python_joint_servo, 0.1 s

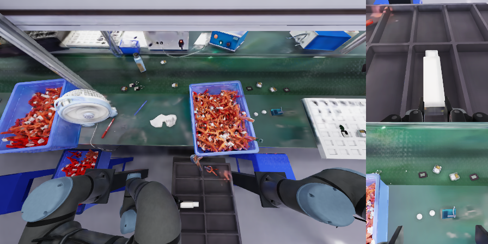R joints -72 -53 -112 -78 81 15, 371 -537 437, 49 -1 -87, 1 -100 2, 88. L joints -177 -163 -141 82 89 1, -119 18 -129, 1 -74 -67, -100 -1 0, 26. Camera 117 2 648, 37 1 -93, 2 -100 -1
right.servo_j([-1.253, -0.920, -1.949, -1.355, 1.410, 0.256])
right.gripper.move(0.088)
left.servo_j([-3.096, -2.849, -2.465, 1.436, 1.545, 0.019])
left.gripper.move(0.026)

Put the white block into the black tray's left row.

left.servo_j([-3.096, -2.863, -2.462, 1.451, 1.541, 0.028])
left.gripper.move(0.000)
